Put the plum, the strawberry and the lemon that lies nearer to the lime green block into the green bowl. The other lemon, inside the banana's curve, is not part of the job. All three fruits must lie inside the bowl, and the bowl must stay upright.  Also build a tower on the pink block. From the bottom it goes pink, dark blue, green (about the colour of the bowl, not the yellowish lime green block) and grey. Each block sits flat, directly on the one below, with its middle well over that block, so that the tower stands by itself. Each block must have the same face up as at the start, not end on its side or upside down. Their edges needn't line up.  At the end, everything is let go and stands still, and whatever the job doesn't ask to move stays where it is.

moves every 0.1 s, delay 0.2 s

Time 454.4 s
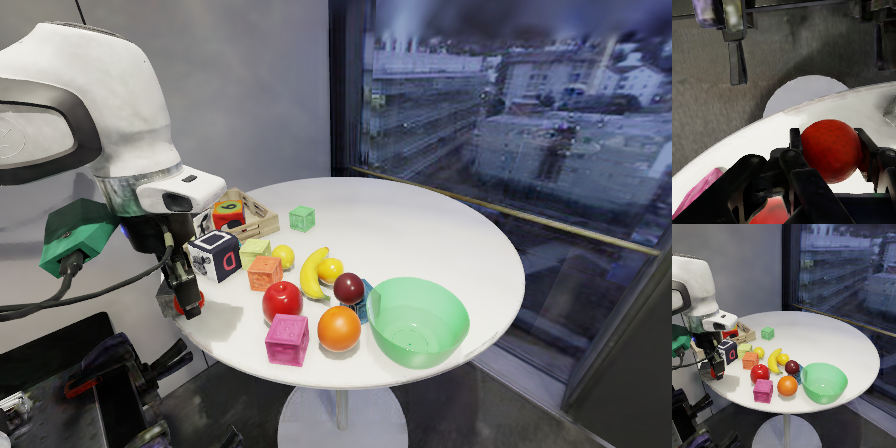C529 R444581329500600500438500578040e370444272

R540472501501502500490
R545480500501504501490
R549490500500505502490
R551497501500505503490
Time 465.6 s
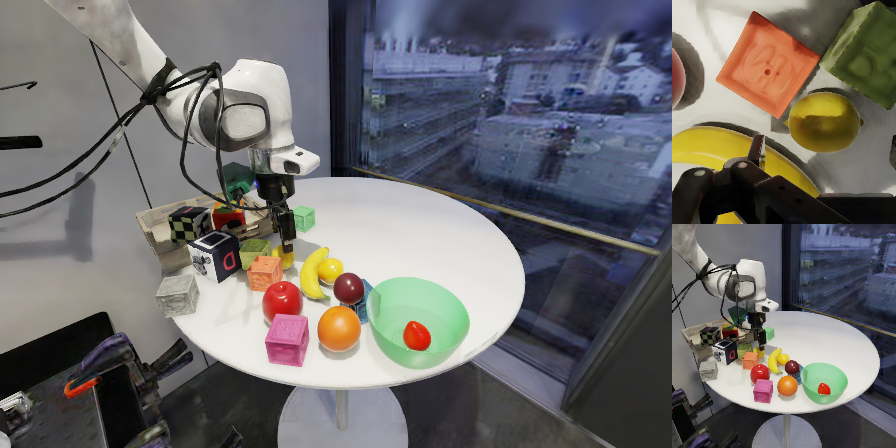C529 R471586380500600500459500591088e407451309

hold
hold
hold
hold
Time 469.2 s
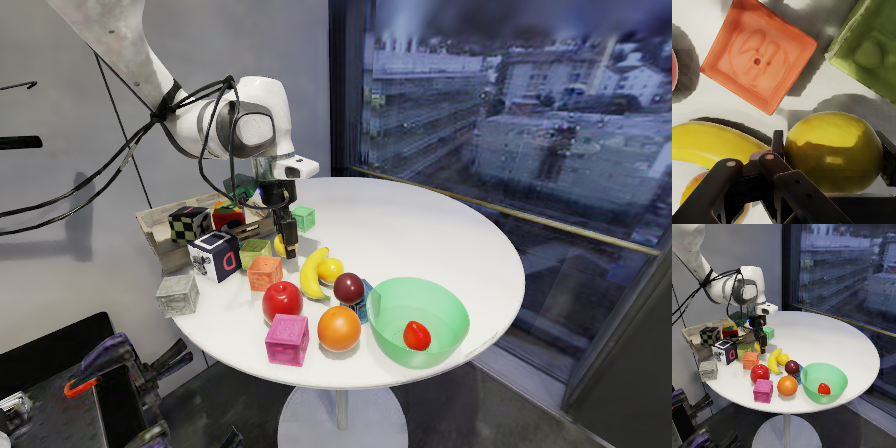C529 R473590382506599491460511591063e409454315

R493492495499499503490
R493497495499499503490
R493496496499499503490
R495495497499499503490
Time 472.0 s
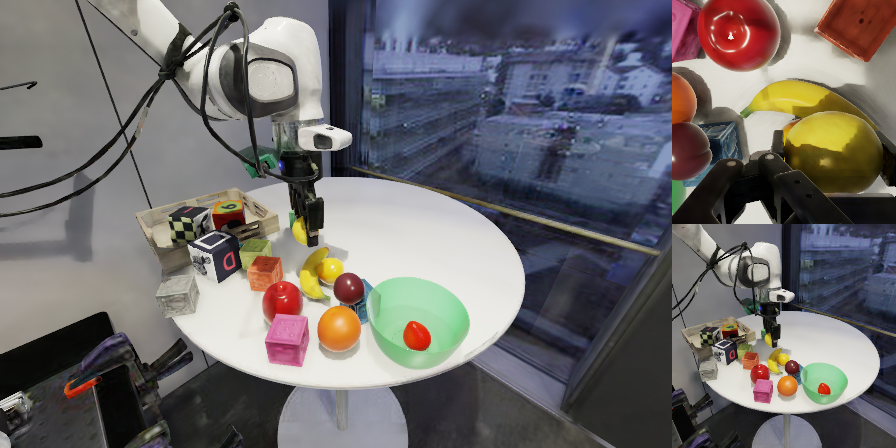C529 R488575366502600492461508592062e407449304

R528489467502501500490
R528489467502501500490
R529489467502501500490
R529490467502501501490
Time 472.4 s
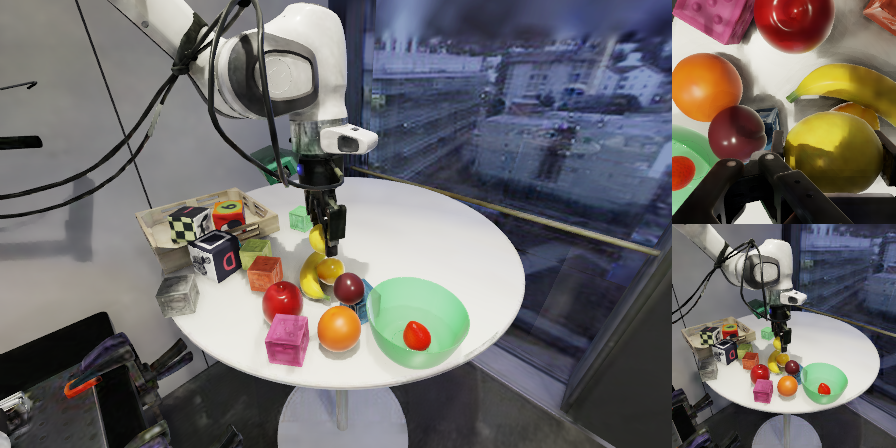C529 R498572354502600494462506592062e409449301

R530491468
R531492468502501501490
R532493469
R533496469502501500490
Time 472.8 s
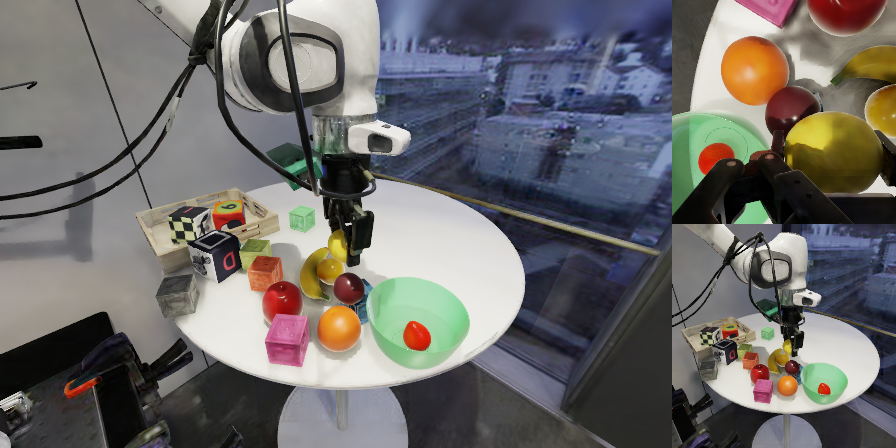C529 R505569345501600496463504593062e410449299

R534498469
R535503469502501501490
R535506469
R533516471
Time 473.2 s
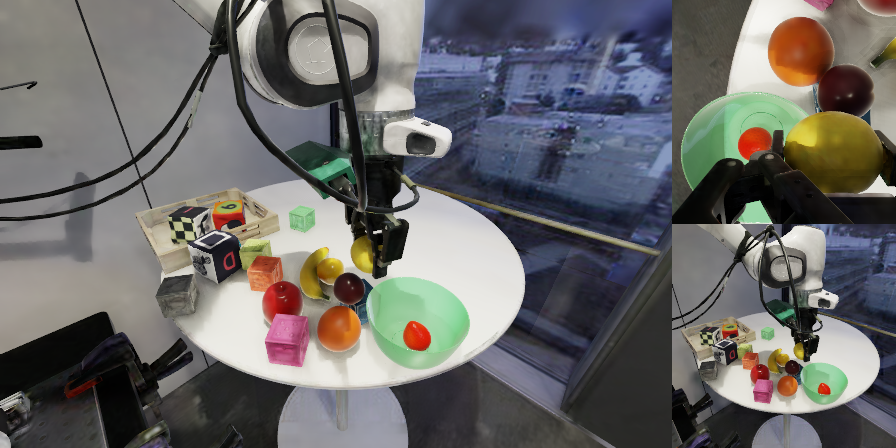C529 R514567335501600499464502593062e413450297

R531524474
R523535483
R517540491
R513534498
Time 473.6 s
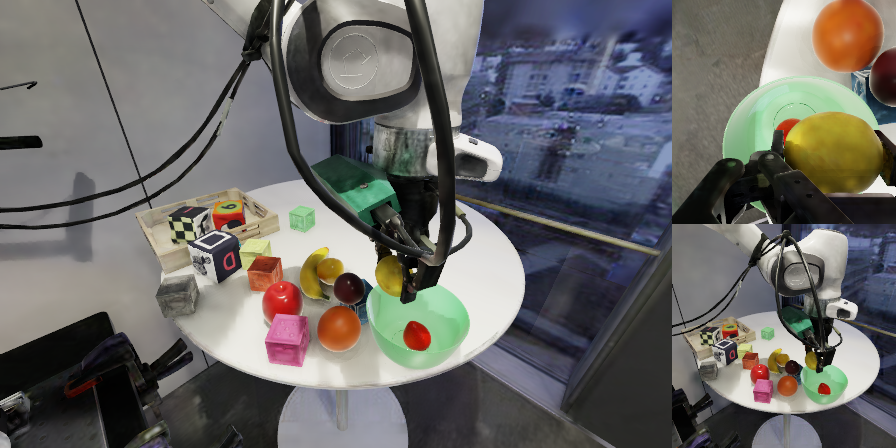C529 R522571326499600500464499593062e419452298

R511531500
R510525501500501497490
R509522501501501497490
R509519501501501497490
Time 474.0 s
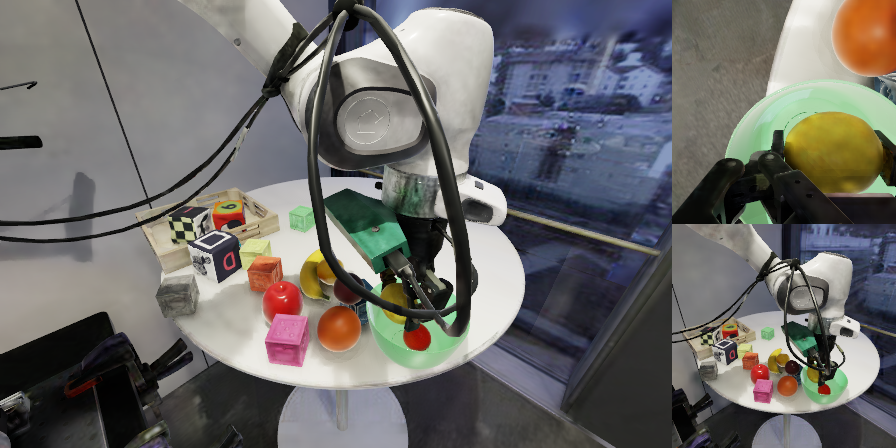C529 R523581324497600499464500593062e425456300

R508515501501500497490
R508513501500500496490
R508512501500500496490
R507511500500500496490
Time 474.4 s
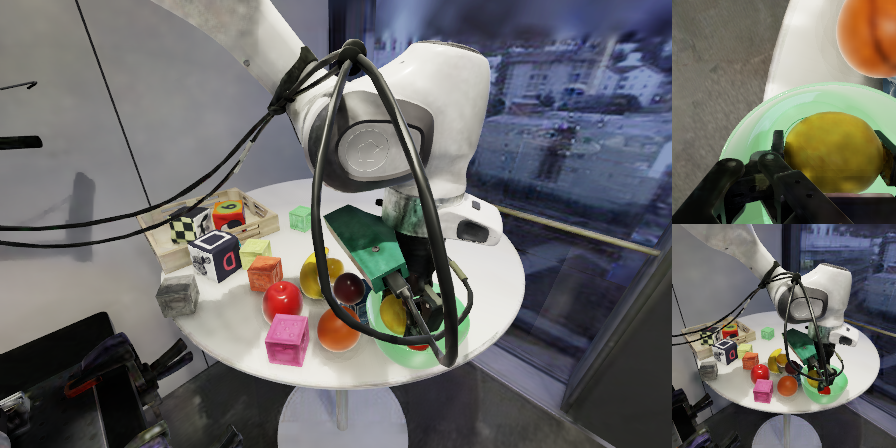C529 R524586324497600500465499594062e427458301

R507512500500500497490
R506512500500500497490
R506511500500500497490
R507508500500501497514
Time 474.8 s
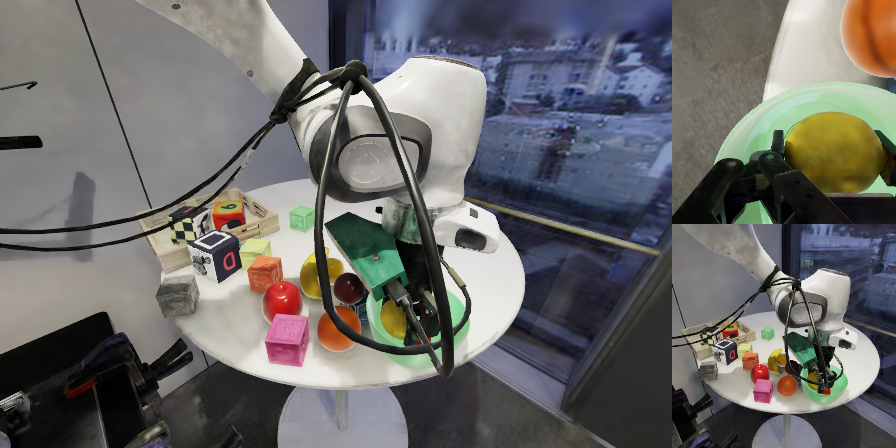C529 R524589325497600499465499594062e428459302

R507505500501501497512
R507503500501501497512
R507502500501500496506
R507502500500500496500
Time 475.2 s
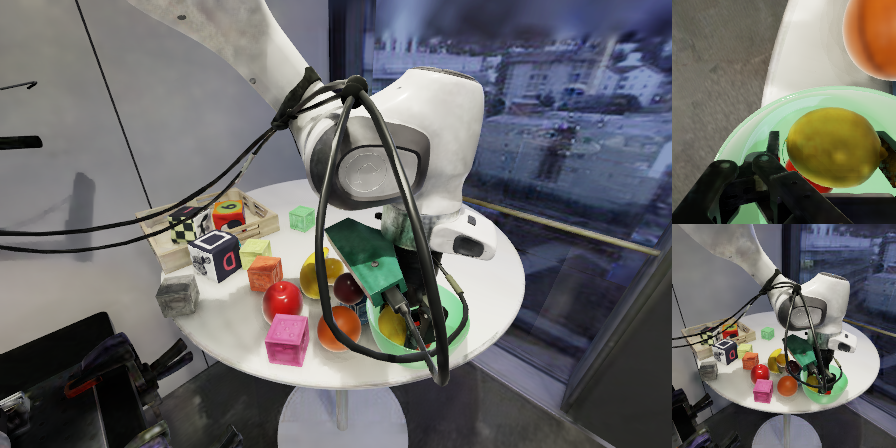C529 R524591325497600500465499594071e429460302

R505502500
R501503499
R499502499
R498501499
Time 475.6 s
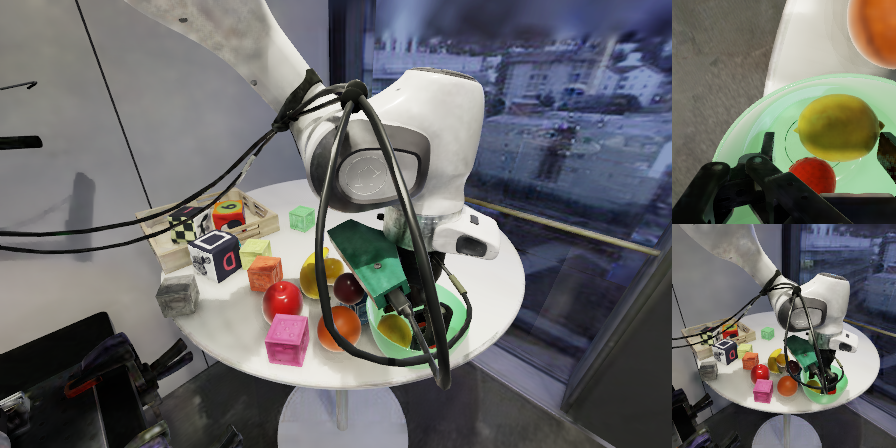C529 R526591325499600500465500594074e430460302

R498500499
R498499500
R498499500
R498498500
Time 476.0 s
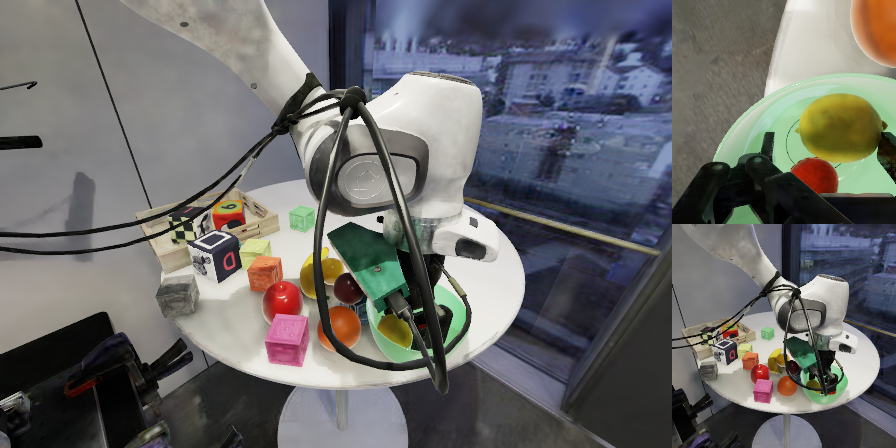C529 R526592325500600500465500594074e430460302

R498498500
R499498500
R499498499
R499498499
R499498499
R499498499
R499498499
R499498498
R500499498
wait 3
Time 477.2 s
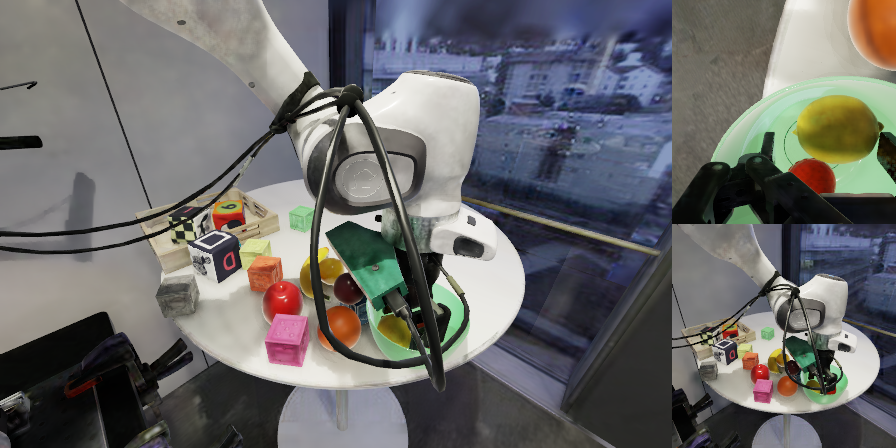C529 R526591325500600500465500594074e429460302

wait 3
R499485501
R498469502
R491454507
R483444511
R480453512500491502489
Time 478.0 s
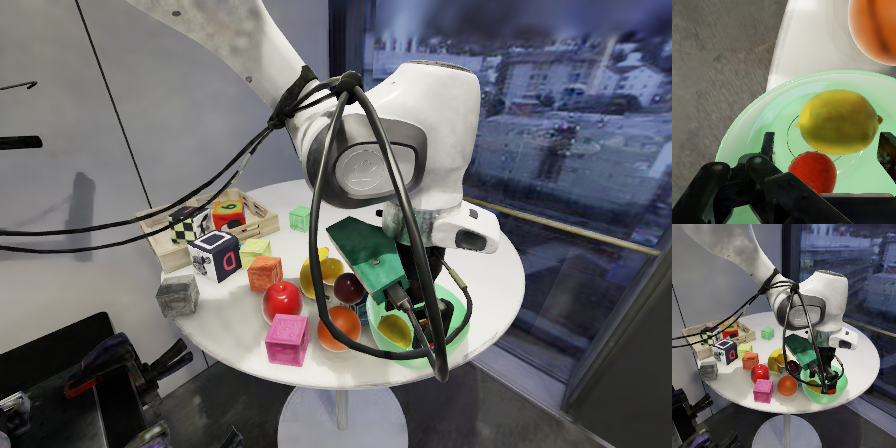C529 R526588325502600500465501594074e427459302

R479467510500483503489
R481482507500476503492
R484493505500473503500
R486497504500471503500
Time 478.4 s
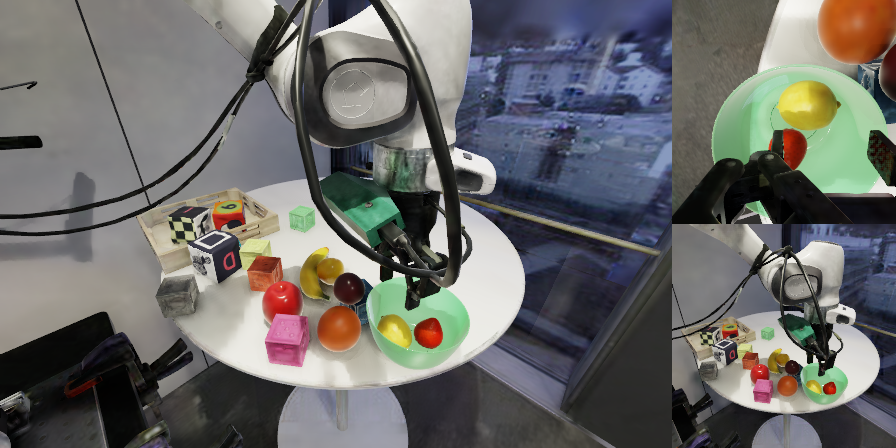C529 R522573329502600500455501589063e420453299

R487497505500470503500
R488496505500469503500
R488495505500469502500
R487494505500469502500
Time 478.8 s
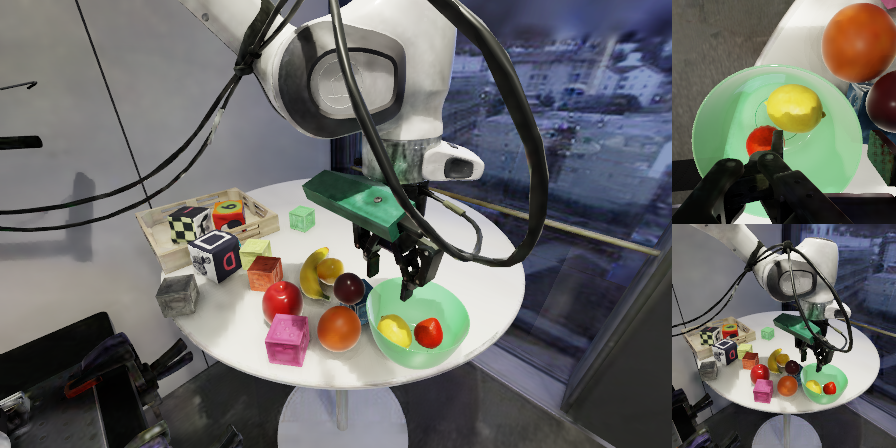C529 R520573331502600499435502576063e418452298

R487494505501469502500
R487495505501469502500
R487496505501469502500
R487497505500470502500
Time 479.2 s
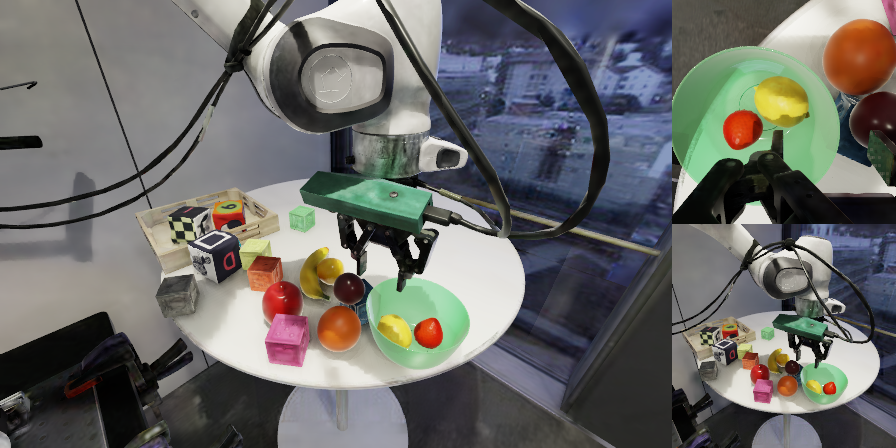C529 R517572333502600499414502550063e416451298

R487497506500470502500
R486498507500469502500
R486498507501469502500
R486498507501469502500
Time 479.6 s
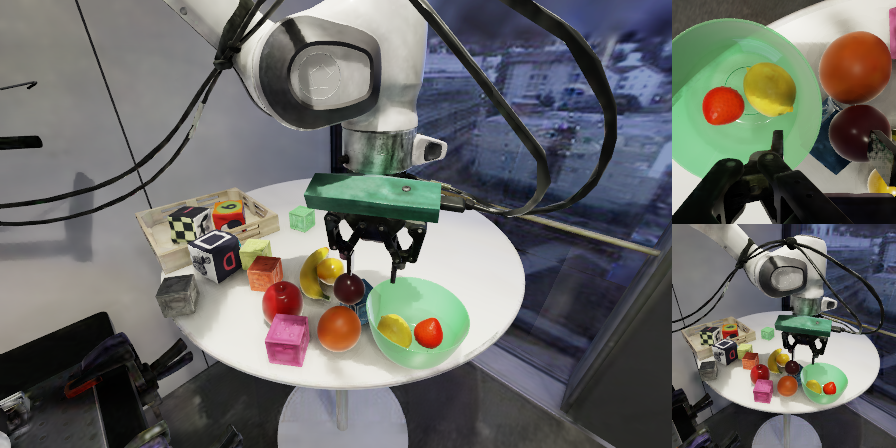C529 R514572335501600499404501527063e415450297

R487498507501470501500
R491498505501478501500
R492498504501480501500
R493499504501481501500
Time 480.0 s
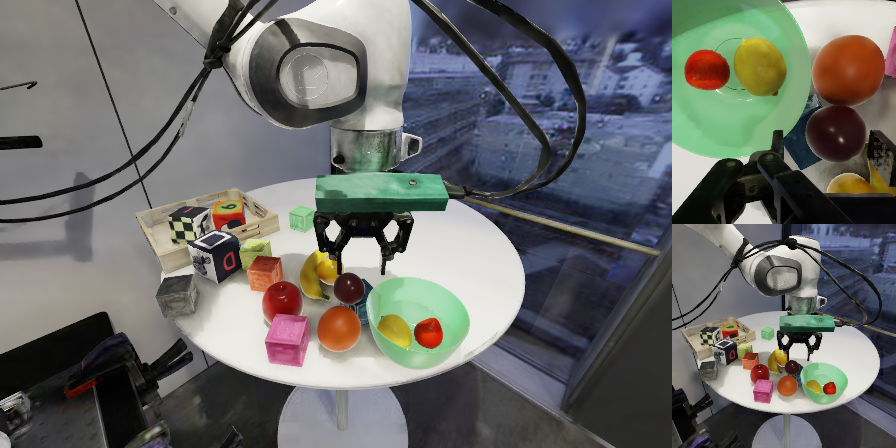C529 R510572338500600499400500499063e413450297

R493499504501480501500
R495499503501485500500
R495499503501485500500
R495498504501483500500
